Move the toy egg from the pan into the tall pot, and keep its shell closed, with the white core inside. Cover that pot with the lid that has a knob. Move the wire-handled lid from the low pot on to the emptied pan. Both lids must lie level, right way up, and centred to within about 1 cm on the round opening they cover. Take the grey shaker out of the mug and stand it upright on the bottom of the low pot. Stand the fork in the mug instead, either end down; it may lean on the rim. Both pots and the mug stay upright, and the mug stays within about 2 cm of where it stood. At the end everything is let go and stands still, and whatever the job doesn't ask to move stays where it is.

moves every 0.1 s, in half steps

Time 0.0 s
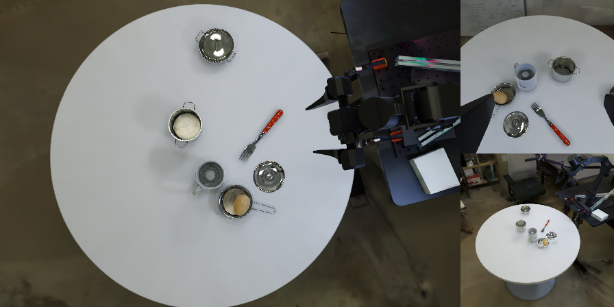C588 R545761273423563486483501599087

R496512493503496497475
R490528486507494494475
R482550471512488491490
R476564463514484490510
R469586450519480487500
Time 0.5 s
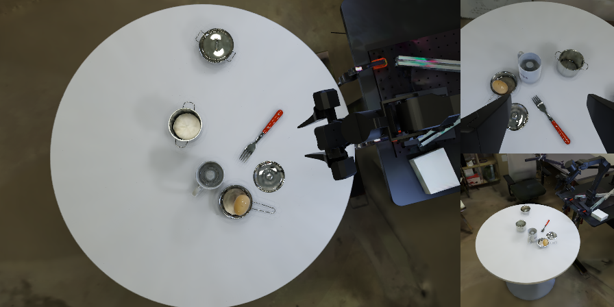C588 R541772267429569485473494596060

R465598445523478484500
R464608439527474483500
R462606440527474483500
R461606438525474483500
R462604440525474483500
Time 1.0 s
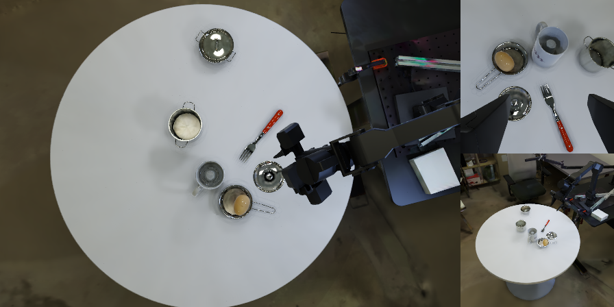C588 R532799252443581487451479585061

R462604440525474483500
R460604440525474485500
R462606440525474483500
R461604438525474483500
R462604440525474483500
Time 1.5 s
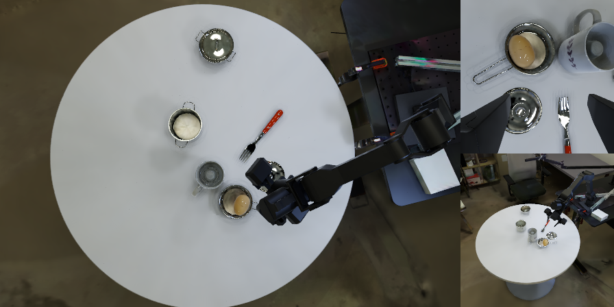C588 R522825236458591494430472566061

R460604442525474483500
R463598452521476484500
R467590461519478487500
R472582472517484487500
R475578482515486488500
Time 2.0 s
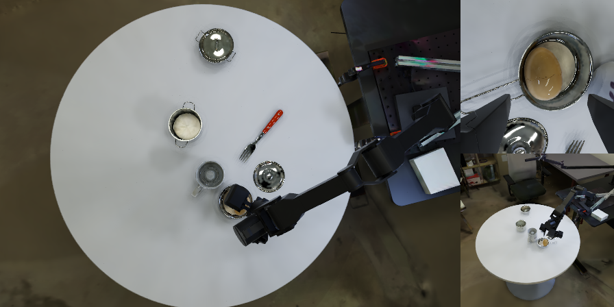C588 R514849226470595504416472547061

R483556492510492491500
R489540497505496497500
R494518500
R496506501
hold
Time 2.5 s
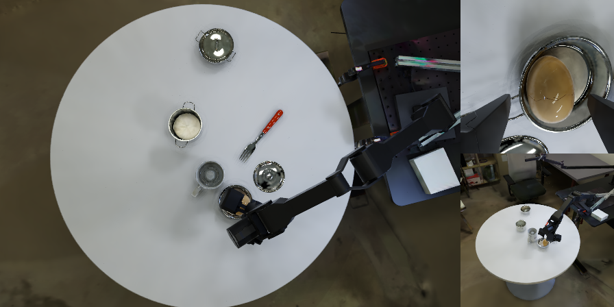C588 R512856226473596507414473543061

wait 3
R490500509500500500495
R479496514500500500495
R477500516500500498495
R480506511
R487512505
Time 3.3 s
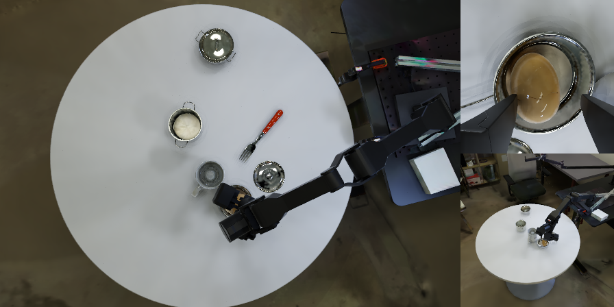C588 R507857229473596507414473543051

R493514504
R498516500
R500518500
R500516500
R500514500
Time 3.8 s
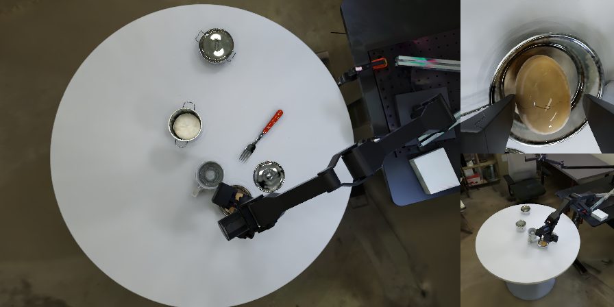C588 R507860229474596506414473543053

R500508500500500500495
R500506500500500500495
R500500500500500500495
R500500502500500500495
R500500500500500500495
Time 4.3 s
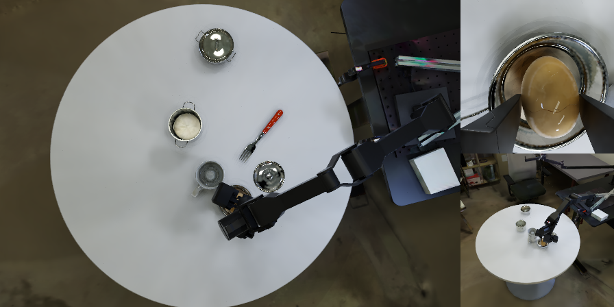C588 R507861229473596506414473543043

R500500500500500500495
R501500498500500500495
R500500500500500500495
R500500500500500500507
hold
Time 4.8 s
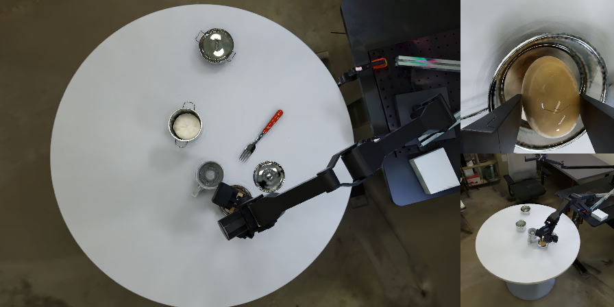C588 R507861229473596506414473543042

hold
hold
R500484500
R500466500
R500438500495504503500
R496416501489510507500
